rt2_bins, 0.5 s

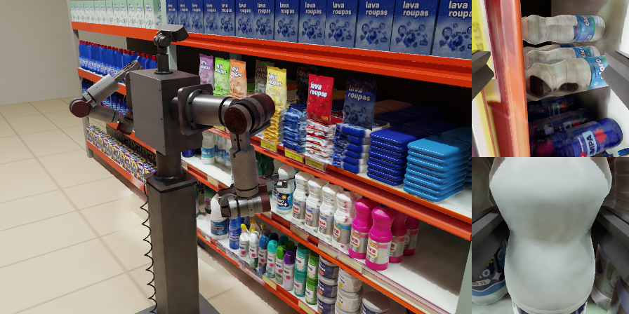R 422 -194 171, 99 7 -10, 7 -100 -1, 64. L 312 457 256, 93 -2 -38, -38 0 -93, 82. Camera -766 -1443 892, 55 76 -34, 81 -59 0

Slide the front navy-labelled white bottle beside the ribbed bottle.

0 129 123 128 128 128 128 182 128 128 128 128 128 128 3
